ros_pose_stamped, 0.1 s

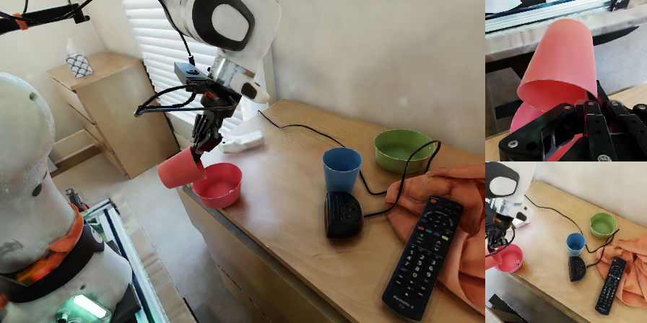R 283 94 103, -64 12 -76, 25 97 -6, 5. Camera 136 -391 441, 38 70 -61, 79 -58 -18
pose: {position: {x: 0.2828, y: 0.0941, z: 0.1033}, orientation: {x: -0.129, y: -0.928, z: -0.018, w: 0.348}}
gripper: {position: 0.0054}

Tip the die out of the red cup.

pose: {position: {x: 0.3018, y: 0.0929, z: 0.1298}, orientation: {x: -0.163, y: -0.958, z: -0.007, w: 0.235}}
gripper: {position: 0.0001}
